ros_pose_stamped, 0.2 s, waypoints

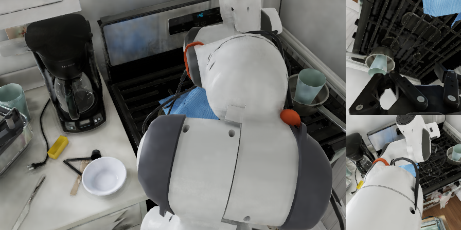R 456 -257 309, 29 -31 -90, 76 65 2, 69. Camera -243 115 969, 64 -14 -76, -22 -98 -1
pose: {position: {x: 0.4562, y: -0.2569, z: 0.3086}, orientation: {x: 0.408, y: 0.886, z: -0.084, w: 0.203}}
gripper: {position: 0.0692}

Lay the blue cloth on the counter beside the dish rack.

pose: {position: {x: 0.4426, y: -0.2162, z: 0.3077}, orientation: {x: 0.412, y: 0.885, z: -0.093, w: 0.198}}
gripper: {position: 0.0700}
